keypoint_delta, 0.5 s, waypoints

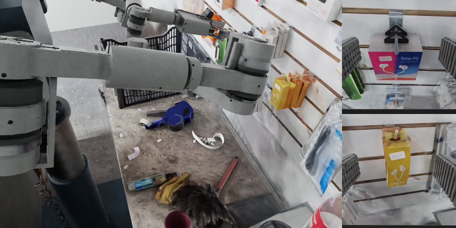R 230 460 592, 98 17 11, 12 -1 -99, 74. L 200 456 875, 90 33 29, 32 -4 -95, 75. Camera 968, 0 70 71, 100 0 0

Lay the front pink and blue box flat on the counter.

R500498502500498504501500495 L515523506502477513509474493
